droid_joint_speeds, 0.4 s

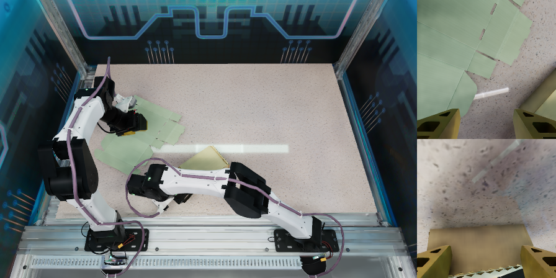R joints 77 138 116 -76 31 -57, 184 99 39, 46 -24 -85, 65 75 15, 56. L joints 4 99 78 -61 25 0, 347 256 124, 16 -41 -90, 0 -91 42, 44. Camera -167 7 946, 50 0 -86, 0 -100 0

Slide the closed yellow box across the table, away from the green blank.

[-0.03, 0.29, 0.45, -0.41, -0.09, 0.53, 0.40, 0.00, 0.00, 0.00, 0.00, 0.00, 0.00, 0.52]
